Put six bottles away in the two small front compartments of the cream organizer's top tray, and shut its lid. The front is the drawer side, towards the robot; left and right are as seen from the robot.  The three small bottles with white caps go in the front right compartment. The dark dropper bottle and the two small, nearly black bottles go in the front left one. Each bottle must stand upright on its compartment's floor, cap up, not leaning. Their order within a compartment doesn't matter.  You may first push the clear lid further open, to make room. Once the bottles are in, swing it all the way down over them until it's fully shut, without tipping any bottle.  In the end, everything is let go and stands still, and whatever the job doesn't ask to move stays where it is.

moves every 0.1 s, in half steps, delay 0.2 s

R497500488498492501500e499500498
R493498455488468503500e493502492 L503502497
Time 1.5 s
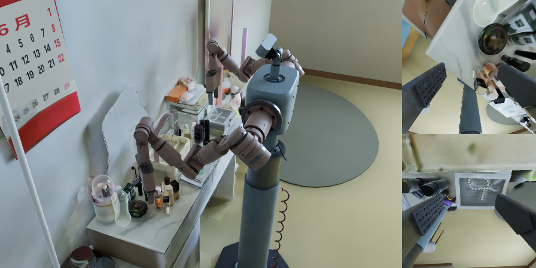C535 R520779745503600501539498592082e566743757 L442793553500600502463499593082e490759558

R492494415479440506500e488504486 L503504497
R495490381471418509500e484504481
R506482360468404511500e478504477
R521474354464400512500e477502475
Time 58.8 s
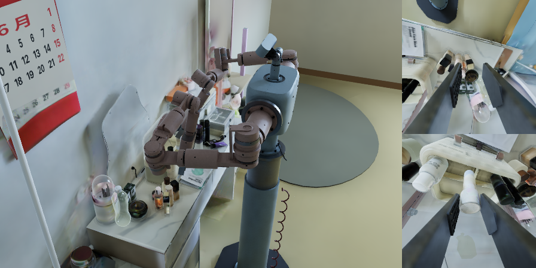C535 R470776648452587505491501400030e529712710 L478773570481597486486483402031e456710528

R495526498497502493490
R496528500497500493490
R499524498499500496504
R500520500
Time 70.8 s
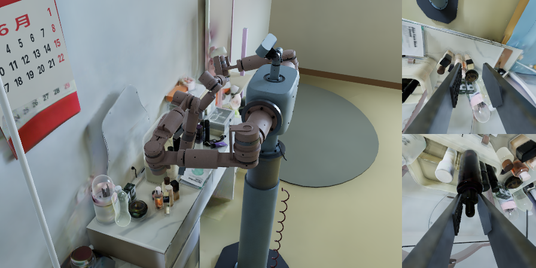C535 R467769636439579500500500400022e530719703 L478773570481597486486483402031e456710528

R494516502500500500490
R498522501
R500524500500500500504
R501526502
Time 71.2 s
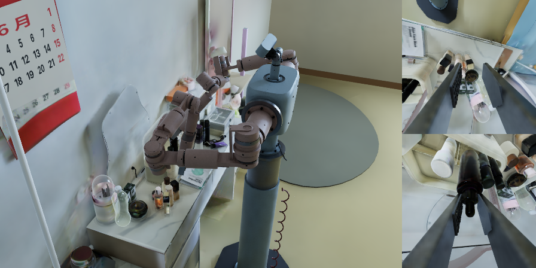C535 R464770637438578500500500400022e530720704 L478773570481597486486483402031e456710528

R501526502500500500490
R500528500
R500528500500500500504
R500524500
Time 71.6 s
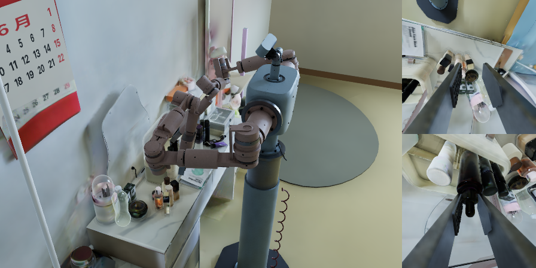C535 R464775637438578500500500400022e531723704 L478773570481597486486483402031e456710528

R500520500500500500490
R500510500500500500514
R501504502500500500507
hold
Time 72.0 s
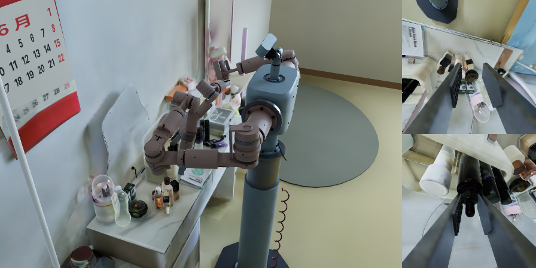C535 R464779637438578500500500400026e532726704 L478773570481597486486483402031e456710528

hold
hold
hold
hold
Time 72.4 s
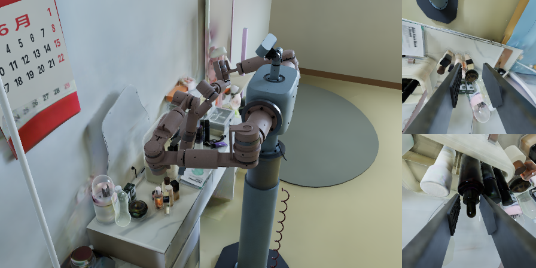C535 R464780637438578500500500400030e532726705 L478773570481597486486483402031e456710528

R508488499
R517478500
R528462500
R537450500
R540444499500500500507
R543442500500500500507
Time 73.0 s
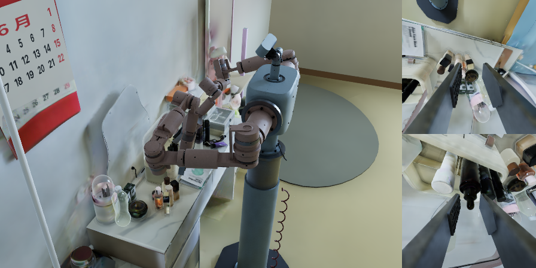C535 R468775637438578500500500400029e531723705 L478773570481597486486483402031e456710528

R525464498e494470500
R506488498e496482501
hold
hold
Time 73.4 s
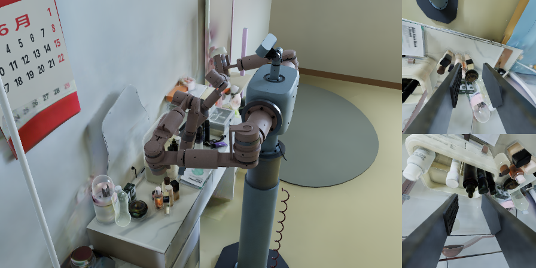C535 R474766638438578500499500400036e530718705 L478773570481597486486483402031e456710528

hold
R507506517498506494500e502502510
R525520557491522482500e505508535
R550534607483542468500e513516568
R575540642478558457500e522522592
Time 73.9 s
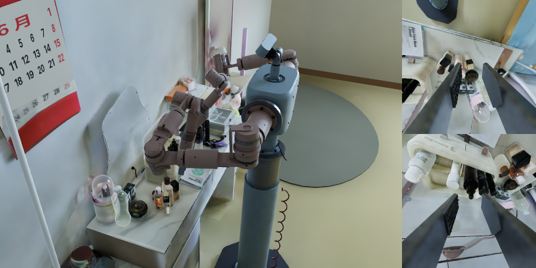C535 R476767640440580501496498400036e530718708 L478773570481597486486483402031e456710528

R594534658477566453500e532526606
R603520654479564454500e540524609
R603508637484556459500e542520599
R587500607489544468500e538514577
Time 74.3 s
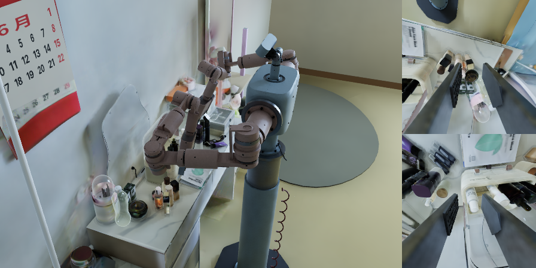C535 R495774672473596506448491415036e536722726 L478773570481597486486483402031e456710528

R555498566494528481500e526508548
R519498527498510494500e510502520
R502500506
hold
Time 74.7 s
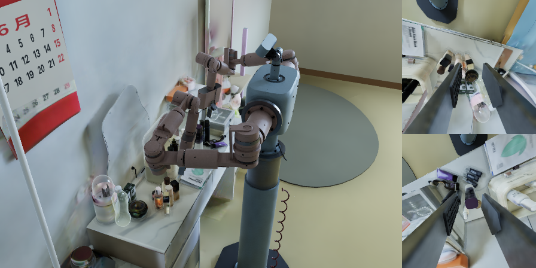C535 R508774687489599506429497429036e541725738 L478773570481597486486483402031e456710528

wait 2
R492502501500504500500e499500496
R470510506501516502500e496504489
R441522513501532504500e492508480
R419534524506544504500e489512472
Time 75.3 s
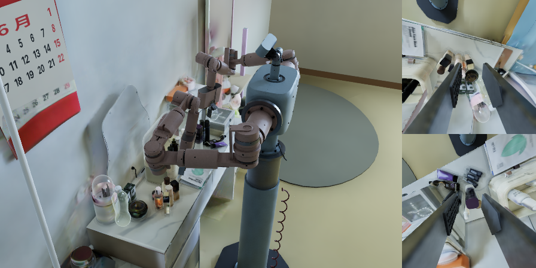C535 R505775688489599506426496433036e541725737 L478773570481597486486483402031e456710528

R411544540510552504500e488514464
R413554557514554503500e489516461
R426562573518554501500e489516461
R443564583522552502500e491516461
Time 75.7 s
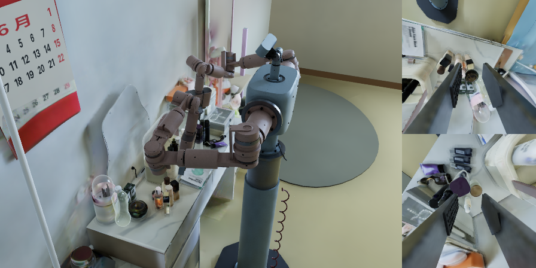C535 R487783697490598517407497463036e539728731 L478773570481597486486483402031e456710528

R463562584524546501500e492516464
R481552577523536499500e494512468
R492538561519524499500e496510474
R497524536512514497500e498506484
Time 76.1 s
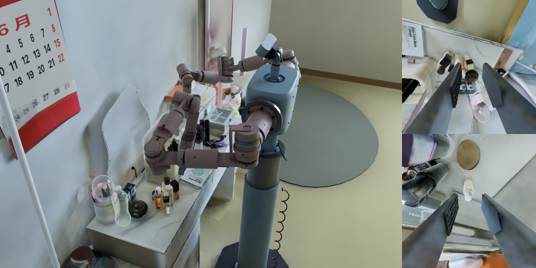C535 R478794712496594533400499493036e537730725 L478773570481597486486483402031e456710528

R501510513504506499500e498502490
hold
hold
hold
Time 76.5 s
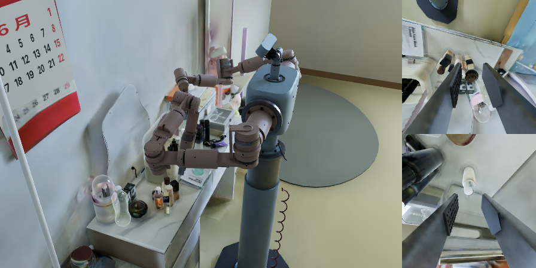C535 R478798718500592540400500501036e537731722 L478773570481597486486483402031e456710528

hold
R500512500
R501524502
R503530503
R503522503
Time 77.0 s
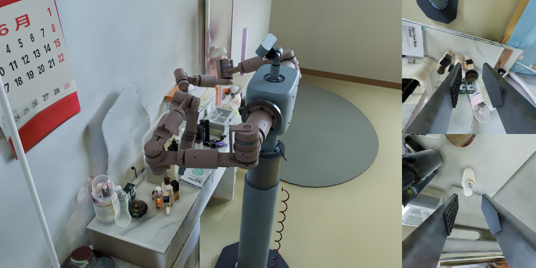C535 R478800718500592539400499502036e537732722 L478773570481597486486483402031e456710528

R503522501
R501526502
R503530501
R502520499
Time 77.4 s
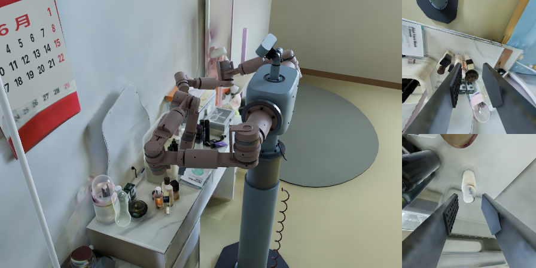C535 R478805719500592539400499502036e538735722 L478773570481597486486483402031e456710528

R500518500
R500520500
R502514499502500499481
R500504500502500499481
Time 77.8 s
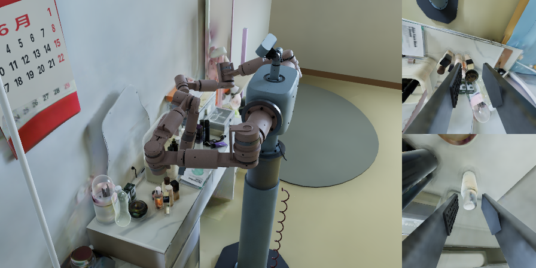C535 R478809719500592539400499502036e539736721 L478773570481597486486483402031e456710528

R500500500500500500492
R500500500500500500494
R500500500500500500494
R500500500500500500494
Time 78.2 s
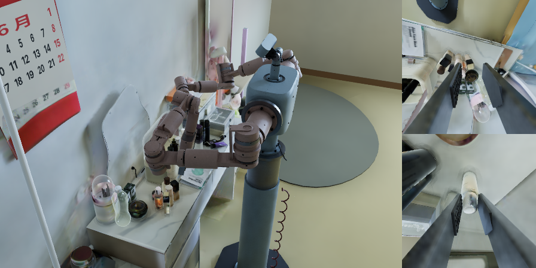C535 R478810719501592540400500502024e539737721 L478773570481597486486483402031e456710528

R500490500500500500504
R500478500
R500460500
R498442501
R498452501
R498468501
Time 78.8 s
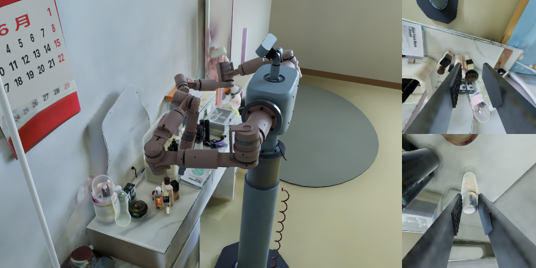C535 R478805719501591541400500502024e538735721 L478773570481597486486483402031e456710528

R501442482496494501500
R503410464493486503500
R507398465493482503500
R513398469494482500500
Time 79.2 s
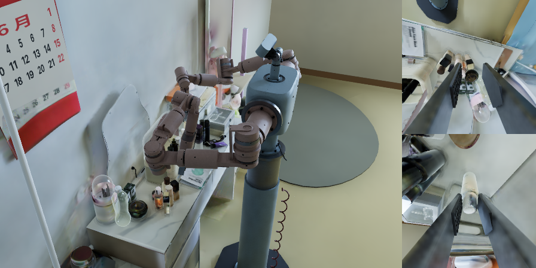C535 R479794717499592539400499499024e537730723 L478773570481597486486483402031e456710528

R524400473498480501500
R529402475498478501500
R536408483502478499500
R540410488504478499500
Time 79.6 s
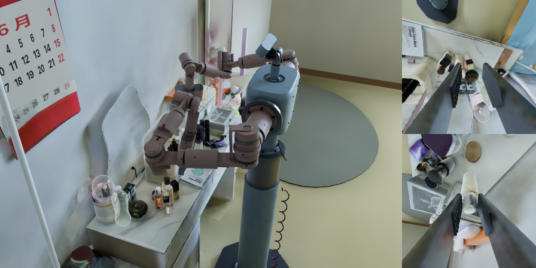C535 R483773710494593535401499485024e535722725 L478773570481597486486483402031e456710528

R524446495502486499500
R504482500e499482509
hold
hold
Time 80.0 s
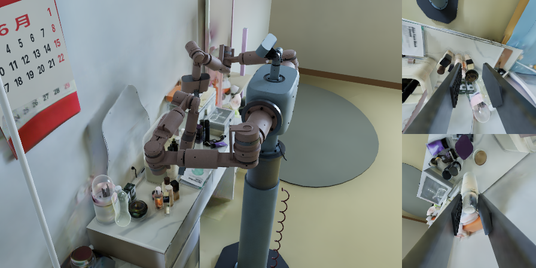C535 R489759707491593535404500473024e534716727 L478773570481597486486483402031e456710528

hold
hold
R504498451501480502500e493496481
R527498347501436502500e480490439
R563502278502404499500e473484405
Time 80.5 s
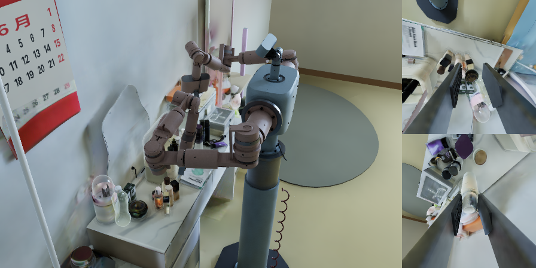C535 R489759706490593535404500471024e533715726 L478773570481597486486483402031e456710528

R572506322504418499500e480484418
R539504421504462500500e492492460
R510500483502492499500
hold
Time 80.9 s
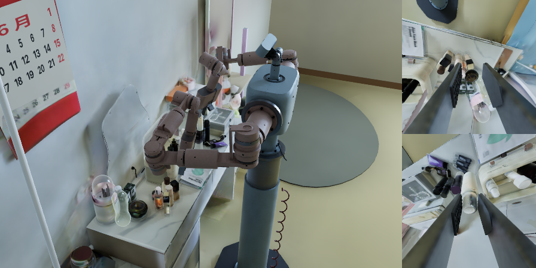C535 R500760672474593526432501427024e530713714 L478773570481597486486483402031e456710528

hold
hold
R489506489500496500500e500500496
R461522457498486501500e496498480
R431538426498478501500e496496463
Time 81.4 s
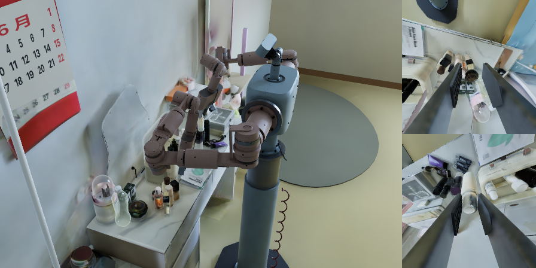C535 R500760671474593526433502426024e529712712 L478773570481597486486483402031e456710528

R413546419500474504500e494494453
R416540431500476506500e495494457
R444526458502484506500e499496470
R478512483501494502500e498498486
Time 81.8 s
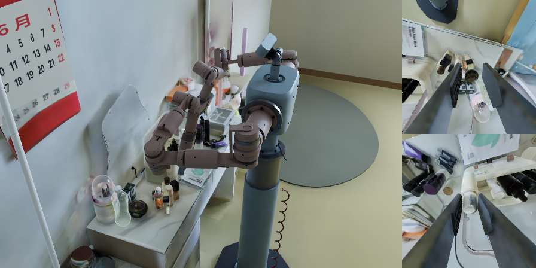C535 R484769656467592520448500415024e529711705 L478773570481597486486483402031e456710528

R496502495
hold
hold
hold
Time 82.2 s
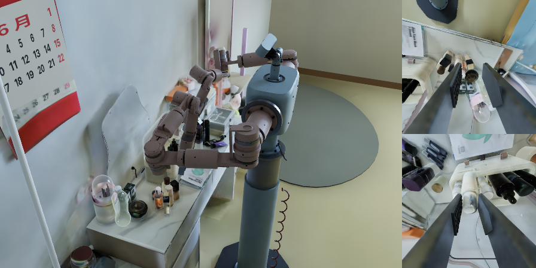C535 R481770654466592520450500413024e528711703 L478773570481597486486483402031e456710528

R489502504503500501500
R478504509503500503500
R474504510502500506500
R472504511
R477504512501500504500
R488510507
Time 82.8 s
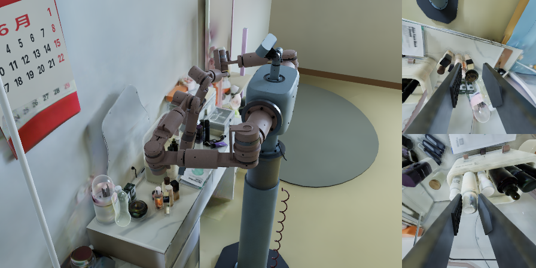C535 R476771655464591521451500413024e528711703 L478773570481597486486483402031e456710528

R494518502
R496520501
R499524503499500496500
R501526502
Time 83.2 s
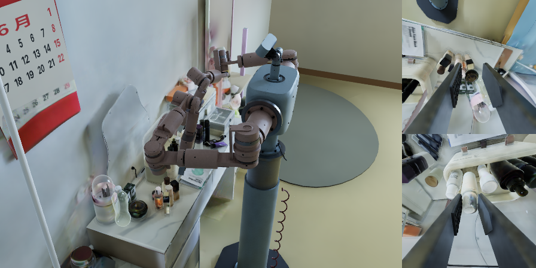C535 R474773656462590521450500413024e528712703 L478773570481597486486483402031e456710528

R501528502499500496500
R500528500
R499528503499500496500
R500524500
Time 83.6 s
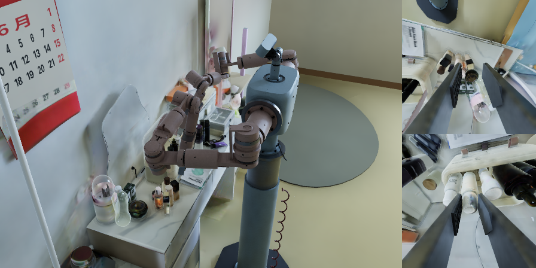C535 R474778657464591520451500413024e529714704 L478773570481597486486483402031e456710528

R500520500
R500510500500500500514
R500504500500502500507
hold
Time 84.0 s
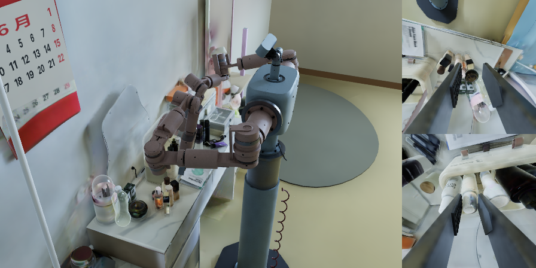C535 R474782657465592520451500413031e529717704 L478773570481597486486483402031e456710528

hold
hold
hold
hold
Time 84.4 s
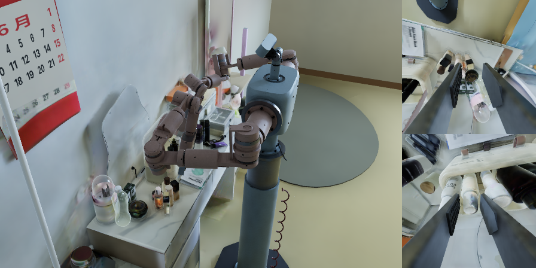C535 R473783657465592520450501413031e529717704 L478773570481597486486483402031e456710528

R506486498
R511474496
R515456490
R520442485
R522434485500498500476
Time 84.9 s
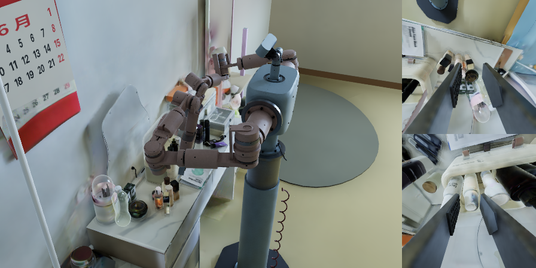C535 R475780657465591521450501414031e529715704 L478773570481597486486483402031e456710528

R522432485500498500476
R513458490500500500492
R503486497
hold
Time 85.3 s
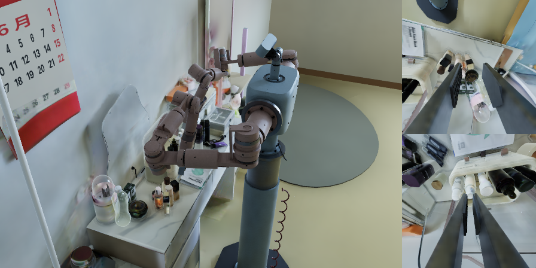C535 R479766654465591521450500413006e528709702 L478773570481597486486483402031e456710528

hold
R510466492500494500500e498478501
R531396476501480502500e497428497
R553344470503470503500e500390494
R549368478506474504500e503404492
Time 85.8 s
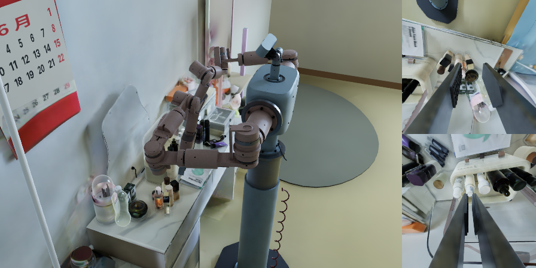C535 R481761653465592520453501412005e528705701 L478773570481597486486483402031e456710528

R522438491503488503500e503454497
R504486499
hold
hold
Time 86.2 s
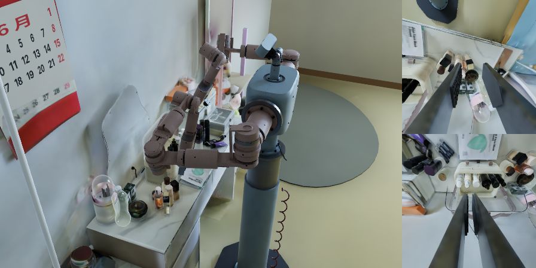C535 R489741649461591516466502406005e528690700 L478773570481597486486483402031e456710528

hold
R472502511500500504500e501500513
R409502541500500511500e502496538
R360500576500502517500e504494559
R381498578502504516500e506494552
R446498543501504508500e503498524
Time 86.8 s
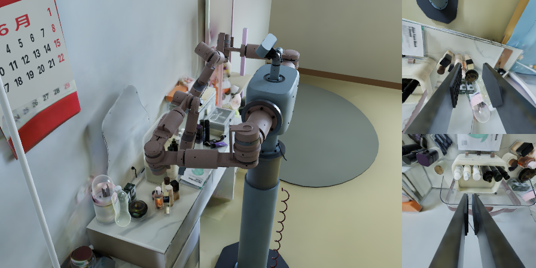C535 R473741656455588516467500406005e528690705 L478773570481597486486483402031e456710528

R489500511
hold
hold
hold
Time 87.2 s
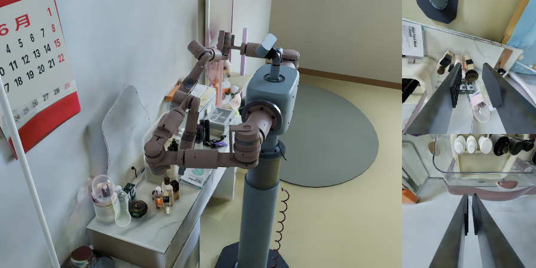C535 R466741662452586518465500406005e529690710 L478773570481597486486483402031e456710528

R502510499
R505522496
R506528493
R506528493
R515522494
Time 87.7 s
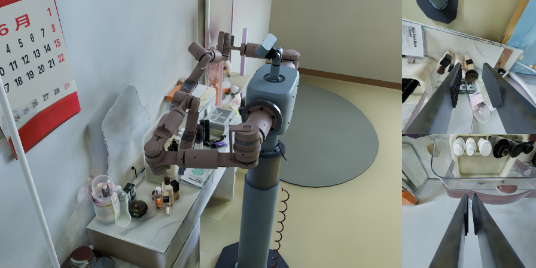C535 R467744661452586517465500406005e529691710 L478773570481597486486483402031e456710528

R522516491
R524514490
R523512493
R523514493
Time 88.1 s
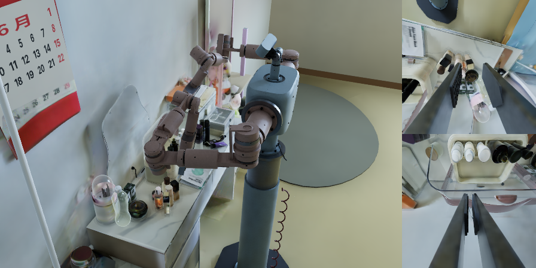C535 R470747659451586517465499406005e528694710 L478773570481597486486483402031e456710528

R523516493
R523518493e499500498
R521518494e499500498
R519518494
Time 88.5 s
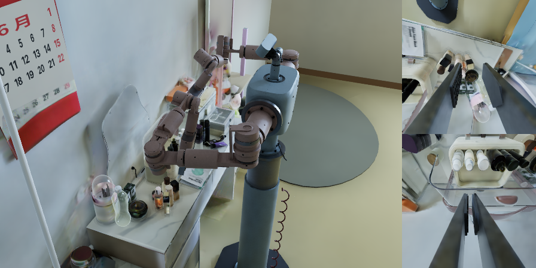C535 R474751657452586517465499406005e528695710 L478773570481597486486483402031e456710528

R519520494
R521522494
R521522494
R513514495
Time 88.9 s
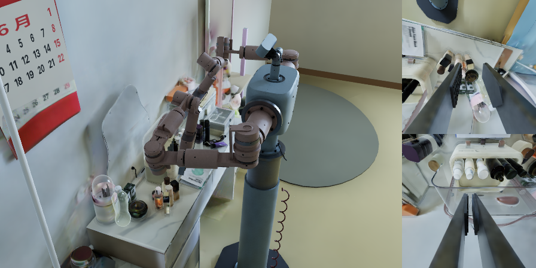C535 R478754656452586517465499406005e528697710 L478773570481597486486483402031e456710528

R511516496
R514520497
R516524496
R517524495
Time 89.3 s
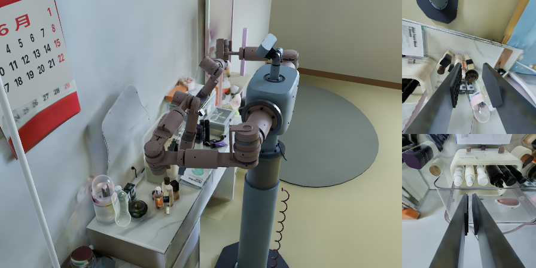C535 R481758655452586517466499406005e528699710 L478773570481597486486483402031e456710528

R513520495
R511520496
R514524497
R514526497
